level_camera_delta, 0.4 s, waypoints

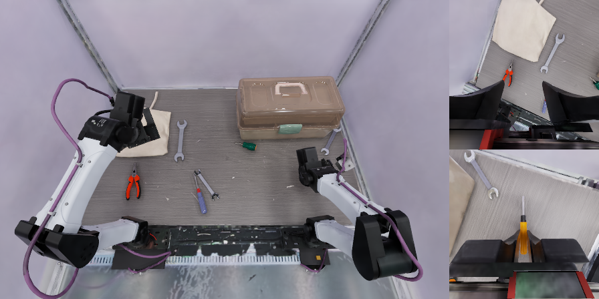R 368 814 337, 68 63 37, 39 12 -91, 17. L -301 615 393, -32 75 58, 91 5 42, 90. Camera 864, -1 87 49, 100 1 0

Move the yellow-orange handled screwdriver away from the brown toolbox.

R506530513499494503483 L500500500
